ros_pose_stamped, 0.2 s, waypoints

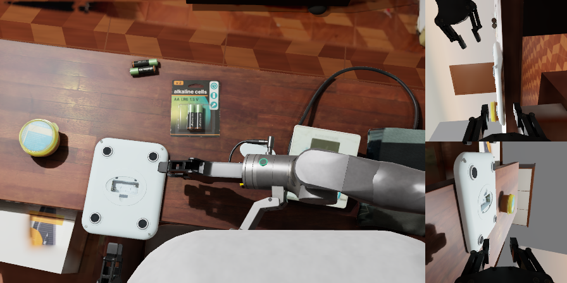R 269 121 68, 8 94 -34, 2 34 94, 30. L 132 216 10, 100 -9 -1, -1 0 -100, 38. Camera 116 43 878, 25 1 -97, 3 -100 0
right_pose: {position: {x: 0.2688, y: 0.1215, z: 0.0675}, orientation: {x: 0.032, y: 0.818, z: 0.574, w: 0.027}}
right_gripper: {position: 0.0303}
left_pose: {position: {x: 0.1322, y: 0.2158, z: 0.0102}, orientation: {x: -0.480, y: 0.523, z: -0.519, w: 0.476}}
left_gripper: {position: 0.0382}

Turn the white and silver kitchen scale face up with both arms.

right_pose: {position: {x: 0.2657, y: 0.1215, z: 0.0659}, orientation: {x: 0.031, y: 0.819, z: 0.572, w: 0.025}}
right_gripper: {position: 0.0307}
left_pose: {position: {x: 0.1324, y: 0.2162, z: 0.0102}, orientation: {x: -0.480, y: 0.523, z: -0.519, w: 0.476}}
left_gripper: {position: 0.0385}
